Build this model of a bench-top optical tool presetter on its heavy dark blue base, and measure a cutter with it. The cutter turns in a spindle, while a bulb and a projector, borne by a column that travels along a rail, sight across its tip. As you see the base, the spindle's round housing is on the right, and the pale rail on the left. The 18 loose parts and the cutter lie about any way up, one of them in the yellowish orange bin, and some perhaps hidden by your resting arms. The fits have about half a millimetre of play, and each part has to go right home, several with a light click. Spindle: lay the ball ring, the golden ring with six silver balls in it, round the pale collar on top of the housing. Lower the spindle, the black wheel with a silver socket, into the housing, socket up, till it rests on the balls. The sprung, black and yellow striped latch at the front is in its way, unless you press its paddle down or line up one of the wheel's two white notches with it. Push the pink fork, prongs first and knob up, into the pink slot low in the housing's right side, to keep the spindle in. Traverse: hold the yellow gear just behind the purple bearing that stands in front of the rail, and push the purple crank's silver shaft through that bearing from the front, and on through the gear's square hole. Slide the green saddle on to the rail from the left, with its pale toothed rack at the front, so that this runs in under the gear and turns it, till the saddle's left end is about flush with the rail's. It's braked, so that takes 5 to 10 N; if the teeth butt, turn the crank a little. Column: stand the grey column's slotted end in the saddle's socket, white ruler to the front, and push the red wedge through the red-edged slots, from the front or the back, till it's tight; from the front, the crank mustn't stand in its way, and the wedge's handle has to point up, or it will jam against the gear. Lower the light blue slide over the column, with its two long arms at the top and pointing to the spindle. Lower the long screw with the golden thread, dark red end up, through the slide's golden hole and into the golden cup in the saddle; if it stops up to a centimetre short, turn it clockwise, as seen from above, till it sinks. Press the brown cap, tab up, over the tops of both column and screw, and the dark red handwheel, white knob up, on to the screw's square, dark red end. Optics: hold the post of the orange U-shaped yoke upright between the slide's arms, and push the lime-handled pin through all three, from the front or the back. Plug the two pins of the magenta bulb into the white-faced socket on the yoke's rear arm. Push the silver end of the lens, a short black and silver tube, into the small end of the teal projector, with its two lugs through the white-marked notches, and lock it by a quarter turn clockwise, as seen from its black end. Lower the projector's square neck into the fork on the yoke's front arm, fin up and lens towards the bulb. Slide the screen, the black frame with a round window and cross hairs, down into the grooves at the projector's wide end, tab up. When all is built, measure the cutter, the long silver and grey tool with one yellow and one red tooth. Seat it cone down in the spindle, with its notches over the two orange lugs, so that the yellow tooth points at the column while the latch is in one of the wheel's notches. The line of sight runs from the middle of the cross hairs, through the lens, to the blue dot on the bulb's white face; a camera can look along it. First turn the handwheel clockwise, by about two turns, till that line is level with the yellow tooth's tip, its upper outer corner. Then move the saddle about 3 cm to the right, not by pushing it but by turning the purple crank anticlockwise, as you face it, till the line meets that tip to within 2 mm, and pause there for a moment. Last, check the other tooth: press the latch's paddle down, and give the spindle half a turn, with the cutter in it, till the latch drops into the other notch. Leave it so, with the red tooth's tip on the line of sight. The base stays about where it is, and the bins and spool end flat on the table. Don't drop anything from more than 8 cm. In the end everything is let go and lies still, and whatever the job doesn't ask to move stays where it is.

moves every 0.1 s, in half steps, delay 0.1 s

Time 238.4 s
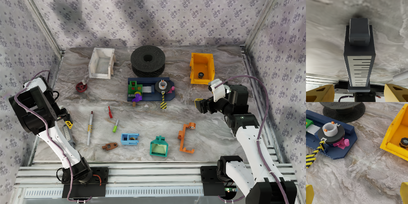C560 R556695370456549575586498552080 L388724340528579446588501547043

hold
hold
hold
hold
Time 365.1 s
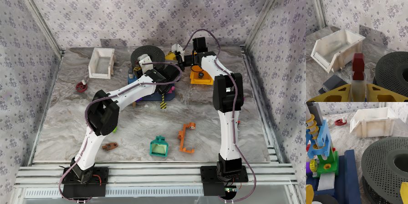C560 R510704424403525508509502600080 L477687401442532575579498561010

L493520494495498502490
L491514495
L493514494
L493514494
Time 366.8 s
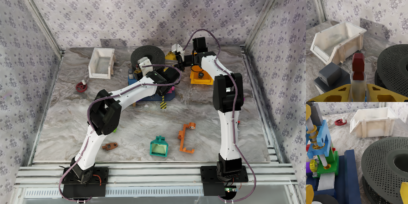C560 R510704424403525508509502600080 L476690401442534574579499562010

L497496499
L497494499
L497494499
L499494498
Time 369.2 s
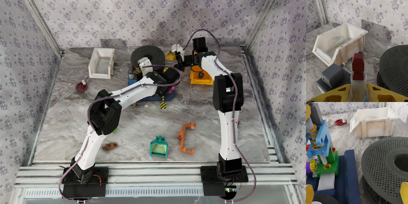C560 R510704424403525508509502600080 L476691400441532574578501562010

L497500503504500494490
L497498503502500495490
L497498503502500495490
L497498503
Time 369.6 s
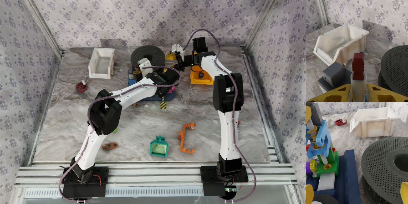C560 R510704424403525508509502600080 L475691400440532574578501562010

L499496503
L499496503
L499498503
L501500502
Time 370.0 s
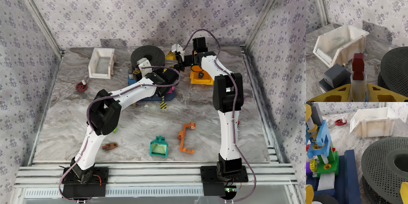C560 R510704424403525508509502600080 L475690401441531574578499563010

hold
L503504501
L503504501
L504508500
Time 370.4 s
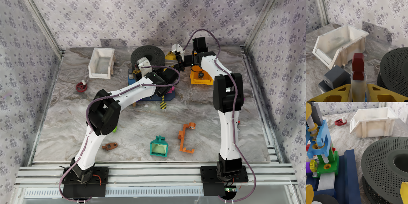C560 R510704424403525508509502600080 L475690401441532574578498563010

L509510500
L511512499499502498490
L511514499
L511514499
L511514499
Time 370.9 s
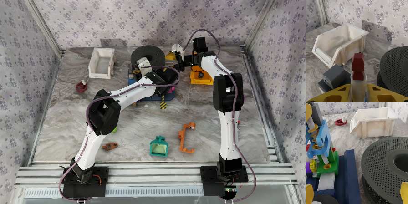C560 R510704424403525508509502600080 L475691401441532574578498562010

L509514500
L509512500
L509512500
L508514499
L508512499
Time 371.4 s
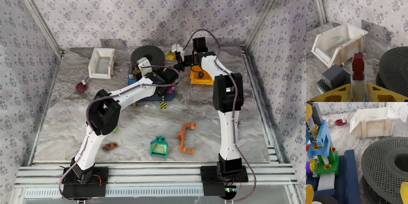C560 R510704424403525508509502600080 L475691401442532575578497562010

L506512499
L504512500
L503512501
L503512501
L503512501
L503512501
L502510499
L502510499
L502508499
L502506499
hold
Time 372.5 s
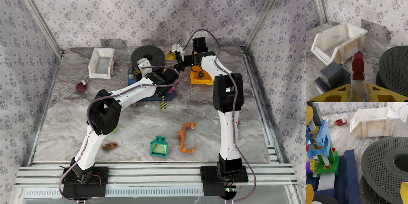C560 R510704424403525508509502600080 L475692401442533574578498562010

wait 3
L500502500
hold
L500506500
L500506500
L502508499
L502506499
L500506500
L500506500
L502506499
L502504499
L503504501
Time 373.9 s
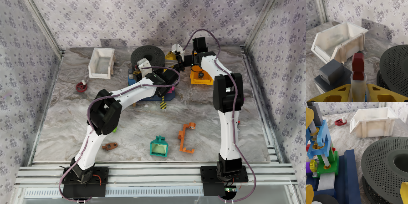C560 R510704424403525508509502600080 L475692401441532574578498563010

L503504501
L503504501
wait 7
L500506500499500498508
L500510500
L501512502
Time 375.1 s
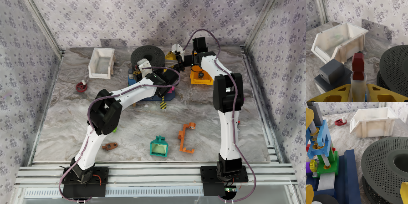C560 R510704424403525508509502600080 L475692401441532574578498563010

L501514502
L501514502
L501514502
L501514502
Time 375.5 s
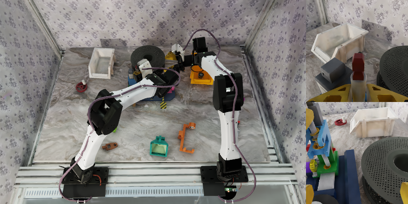C560 R510704424403525508509502600080 L475693401441531575578498563010

L501514502
L501514502
L501514502
L501512502
L501514502
L501512502
L501512502
L500512500
L500512500
L500512500
L500512500
L500510500
L500510500
L500510500
L500510500
L500510500
L501504502
L501498502
L501500502
L501500502498500496500
L501504502
L499504503496502495500
L499506503
L499508503495498498500
L501510502493498499500
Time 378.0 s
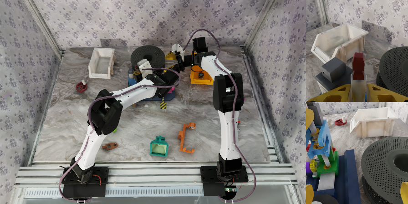C560 R510704424403525508509502600080 L475693401441530575578497563010

L503510501494498501500
L503512501495500498500
L501514502497504497500
L503516501494504496500
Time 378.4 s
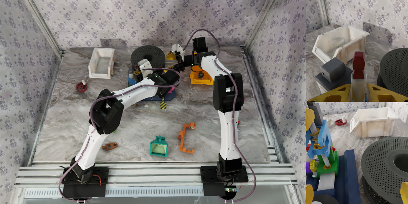C560 R510704424403525508509502600080 L475693401439528574577498564011

L503518501493504494500
L503500501495502494500
L503500501495502494500
L503500501495502494500
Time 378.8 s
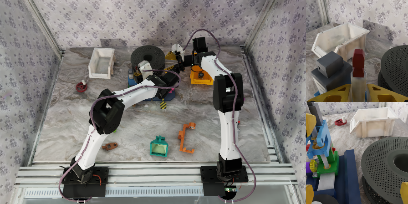C560 R510704424403525508509502600080 L475695401440529574577498564011

L503500501495502494500
L503500501495502494514
L503500501495502494509
L498490501
L496480500
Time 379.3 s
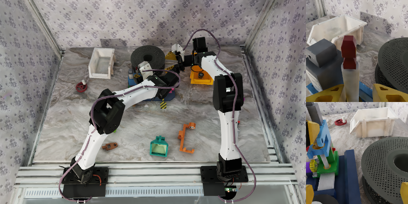C560 R510704424403525508509502600080 L476698401442534574578497562020

L496480500
L496480500
L495482498
L498478495506498508500
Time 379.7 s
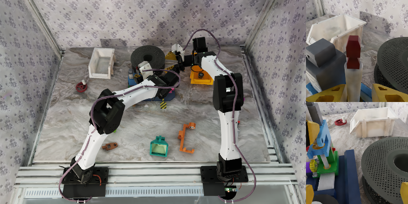C560 R510704424403525508509502600080 L477698401443535574578496562020

L502476490509496511500
L506474484509496511500
L511474480509496511500
L512480477508498514500
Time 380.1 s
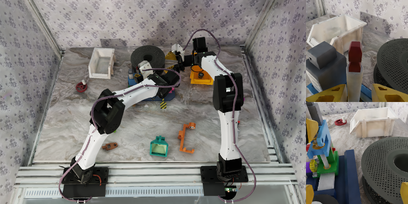C560 R510704424403525508509502600080 L478697400442536574577495563020

L510480478507498515500
L508478479508498514500
L506476480508498514500
L503478479508498514500
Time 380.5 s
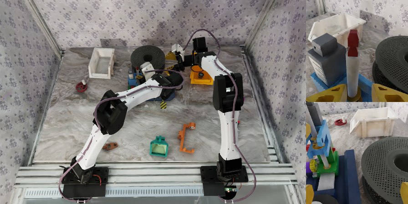C560 R510704424403525508509502600080 L480696398442536573577495563020

L506478480507500516500
L502480486507500516500
L500480491507500516500
L498480495509500516500
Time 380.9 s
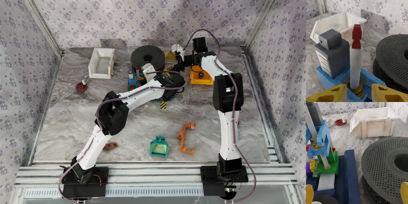C560 R510704424403525508509502600080 L481696396442536573577495564020

L498480496509500516500
L498480496509500516500
L499480498509500516500
L499482498508500514500
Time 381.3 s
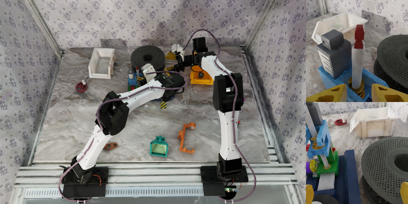C560 R510704424403525508509502600080 L481695396441534573577497564020

L500484500507500510500
L498486501505500506500
L498490501
L498496501
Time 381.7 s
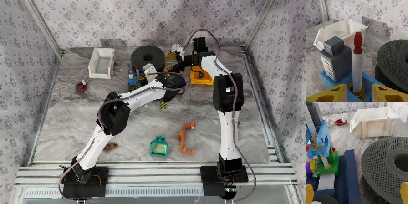C560 R510704424403525508509502600080 L481694396440530574577498564020

hold
hold
hold
R506480484500500500495 L488494479500500500510
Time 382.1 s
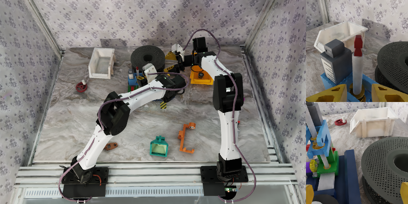C560 R510704424403525508509502600079 L481693396440529574577498564022

R514458467500500500495 L475488459497500499510
R499446445498498496491 L461482439497502499515
R486430430500494496494 L450462428500504496510
R474430428504494494500 L450444433504504489506
